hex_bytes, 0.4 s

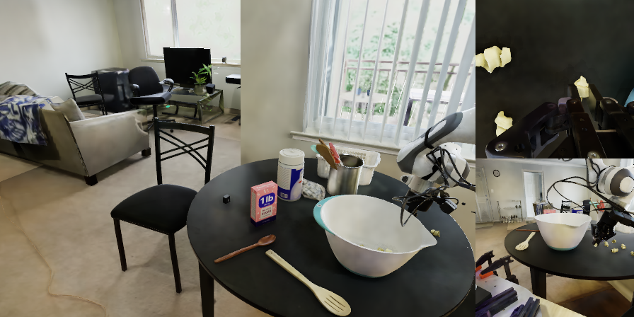R 556 666 809, -30 94 -16, -64 -32 -70, 15. Camera 701, 0 42 91, 100 0 0

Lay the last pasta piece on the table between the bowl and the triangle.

7FC7FB802800800800D45
